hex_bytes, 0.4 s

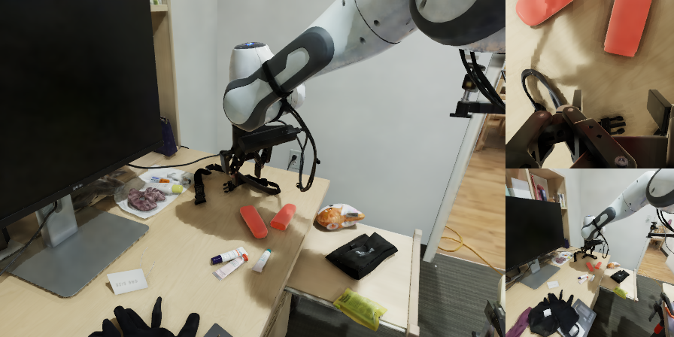R 3 443 804, 1 99 13, -86 7 -50, 64. Camera 536, 2 46 89, 100 -5 0

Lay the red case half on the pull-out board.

92E86A85178B8938CA44D
